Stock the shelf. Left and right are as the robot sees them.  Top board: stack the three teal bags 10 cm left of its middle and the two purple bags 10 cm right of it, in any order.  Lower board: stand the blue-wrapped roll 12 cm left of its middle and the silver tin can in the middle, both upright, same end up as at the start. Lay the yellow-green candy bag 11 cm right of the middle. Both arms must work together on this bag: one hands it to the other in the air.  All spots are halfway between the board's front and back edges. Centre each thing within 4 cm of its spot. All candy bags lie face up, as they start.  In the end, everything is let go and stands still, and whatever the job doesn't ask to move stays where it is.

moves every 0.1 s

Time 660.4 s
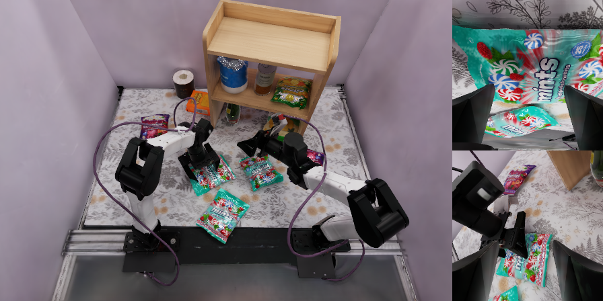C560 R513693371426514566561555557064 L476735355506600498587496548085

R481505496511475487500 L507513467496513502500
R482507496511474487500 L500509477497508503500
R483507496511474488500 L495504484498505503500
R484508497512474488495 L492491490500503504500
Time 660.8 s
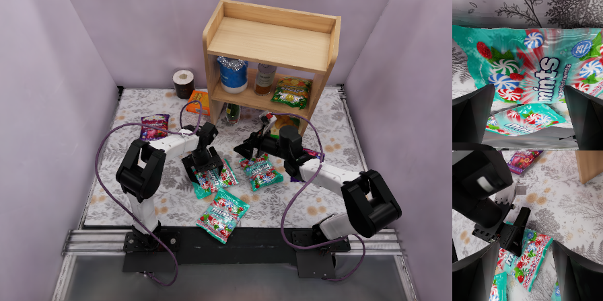C560 R509697370416521550554544572063 L478735352505600497590496543085

R484509496512474489495 L489479493501503506500
R485510496511474489495 L488464494502503506500
R486510496511475490500 L489452498503503505500
R490507498509480493500 L493455500504502503500
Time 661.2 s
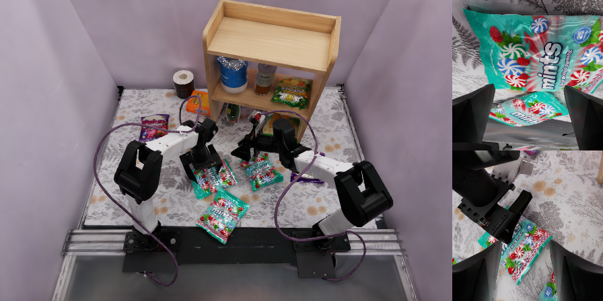C560 R505701369410528534542533585058 L477727352502600497591500541085

R490509496509479493500 L486462499506501495500
R489511496509477493500 L478472496507501488500
R487513496510475492500 L473482493509501482495
R486515495510474492500 L473488496510501477495
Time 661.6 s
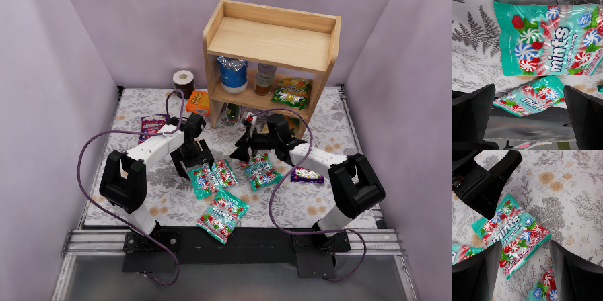C560 R503705369409535521530524592058 L469719351510600502590491542082

R487518492510473492500 L481496497512502475492
R486519490509472493500 L488500500513504473500
R486520488509471493500 L490502500515504472493
R487520488508471494500 L491501501517505471500
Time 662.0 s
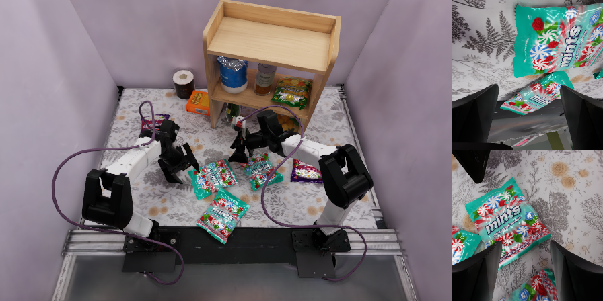C560 R499711368410543504512514598058 L460721348531595508584469544074

R487520487508471495500 L492500501518505471493
R488521486507471495500 L494500501519505471495
R489521485507471496500 L496499500520505472494
R490519485505473496500 L497499499520505474500
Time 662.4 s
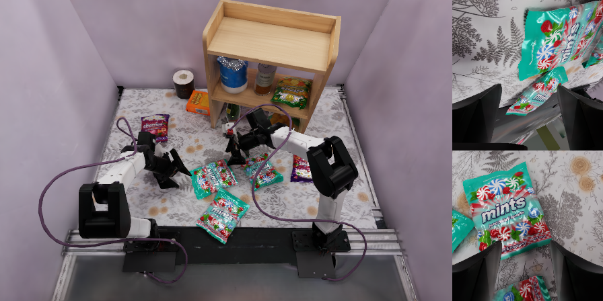C560 R496717367416552488490506599058 L455724346552584518572446542067

R493514486503477498500 L500496500518505479500
R494511487502480500500 L502494501518505481500
R495509488501483501500 L503494501516504484500
R494508489501484501500 L503495499515503485500
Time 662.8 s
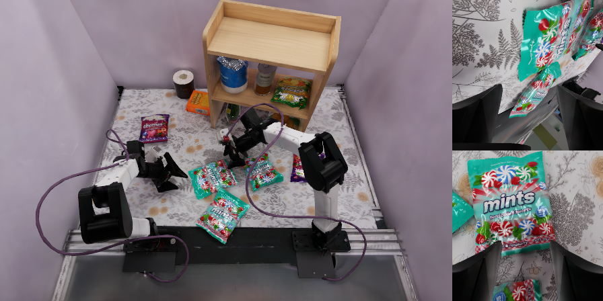C560 R495722365421558477474503597058 L453725346564573526563432537066

R492507490500485501500 L502495498514503486500
R493504492499488502500 L503494499513503489500
R494505493499489502500 L503495499512503489500
R495507494499489501500 L503496497512502488500
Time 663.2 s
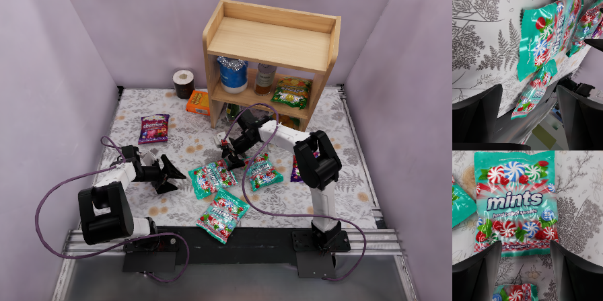C560 R494723364425560472466501594058 L452725345569567530558426533066

R494505495499491502500 L503497497511502489500
R494504495499493502500 L504497497509502491500
R496502495498495503500 L506496499507503494500
R497501497498497503500 L506496500506503495500
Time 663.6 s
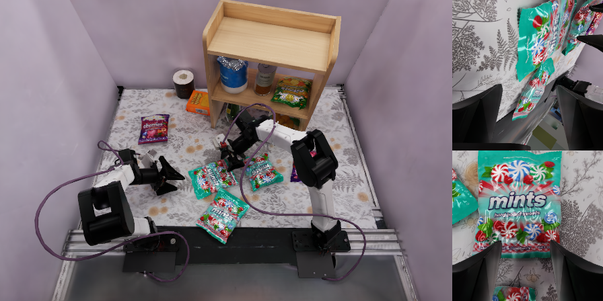C560 R494725363427561468460500592058 L451725345572561533554421530066

R497501498498497503500 L506497499505502495500
R496500499497498503500 L505497499505502495500
R496500499497498503500 L505497499504501496500
R496499499497498503500 L503498500503501497500
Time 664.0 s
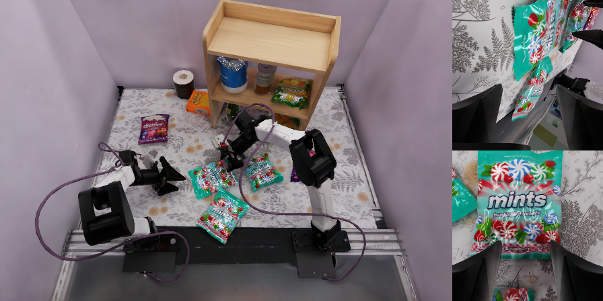C560 R493726363428560467459501591058 L453724344574558534551418527066

R497497498498499503500 L501498501
R498496499
R499496499
R500497500
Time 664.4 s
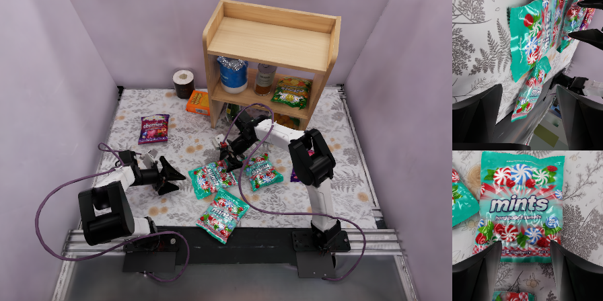C560 R493725362427558465458502591058 L453724345575556534550417525066

hold
hold
hold
R515499497500506500500 L511500504499505501500
R529499494500511500500 L522500508499511501500
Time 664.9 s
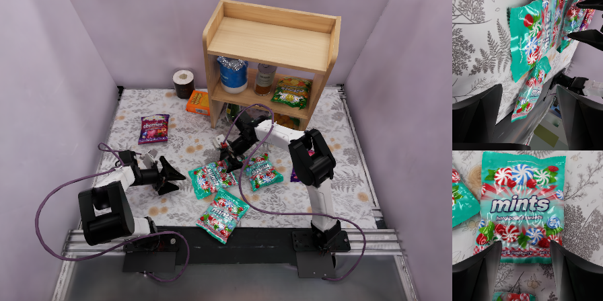C560 R494727360427558465459503591058 L454724344576556533551417524066

R528498493501511500500 L521500509499510501500
R515500503504509501500 L517508512500506501500
R499510510506505502500 L510515515
R496523507504503500500 L510519514
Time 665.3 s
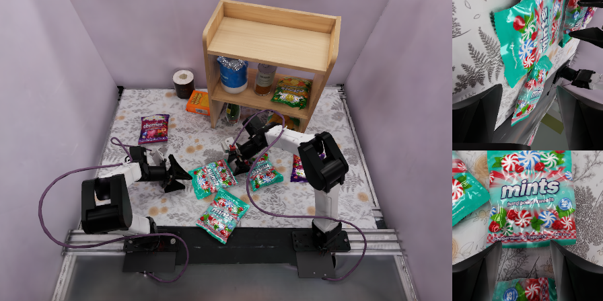C560 R500727359423557471466502594058 L460726346579555526552417519066

R498529503 L511520510
R498531503 L509516509
R499533501 L507513511500497503500
R500526500 L508510511500497503500
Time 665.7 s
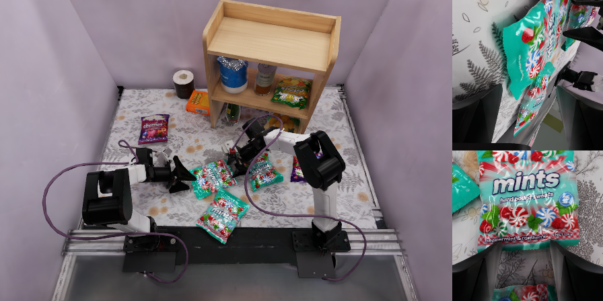C560 R499732360422556472466500594057 L463730347580554526551416518066

R501519500 L510508510499497503500
R502517498499501496500 L514506511499497503500
R503518497498501496500 L517505513499497503500
R503518497498501495500 L519504514499497503500
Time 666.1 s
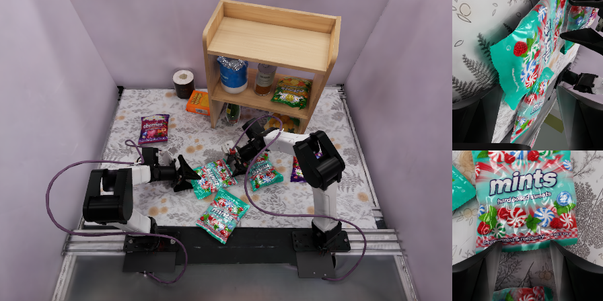C560 R499733361421555473466498594057 L468731348580554525552416517066

R504517496498501495500 L520501515498496503500
R504513496498501495500 L512497513499496502494
R504508495498501495500 L505494512500495501494
R505502495497501495500 L498489512502495498483
